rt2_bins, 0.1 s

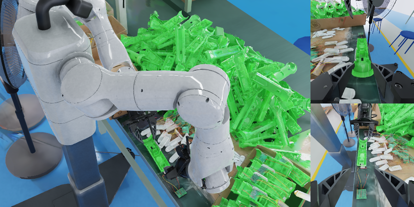R 229 -271 111, 0 70 -71, 100 -1 0, 59. L 234 -76 49, -6 -80 -60, -100 7 0, 53. Camera -205 -829 1141, 37 59 -71, 85 -53 0

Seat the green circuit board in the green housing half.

0 128 128 128 128 128 128 84 128 128 128 128 128 128 218
